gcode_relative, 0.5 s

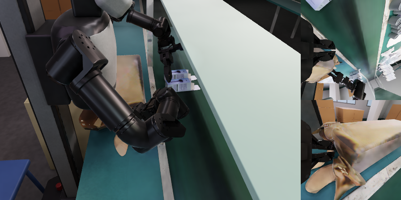R 123 71 66, -53 48 -69, 65 -29 -70, 3. L 361 302 149, 1 -78 -62, -47 -55 69, 3. Camera 181 -809 818, 6 81 -58, 100 -7 0

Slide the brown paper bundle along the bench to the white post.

T1 G91 G1 X-0.6 Y7.8 Z-0.5 A0.0 B0.0 C0.0 S3.3
T2 G91 G1 X0.0 Y0.0 Z0.0 A0.0 B0.0 C0.0 S3.3
